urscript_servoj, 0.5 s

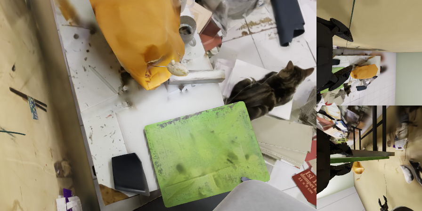R joints 25 -38 56 -64 58 15 -82, 113 -212 8, 88 47 6, -5 -3 100, 27. L joints -1 161 17 -80 171 67 12, 485 228 660, 57 -9 -82, -16 -99 0, 92. Camera 212 38 1029, 23 -11 -97, -45 -89 0
servoj([0.4379, -0.6583, 0.9746, -1.1154, 1.0139, 0.2620, -1.4297]) # right
rq_move(179) # right
servoj([-0.0198, 2.8051, 0.2961, -1.3877, 2.9823, 1.1631, 0.2152]) # left
rq_move(0) # left

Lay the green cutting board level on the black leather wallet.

servoj([0.4162, -0.6605, 0.9706, -1.1555, 1.0186, 0.2698, -1.3817]) # right
rq_move(175) # right
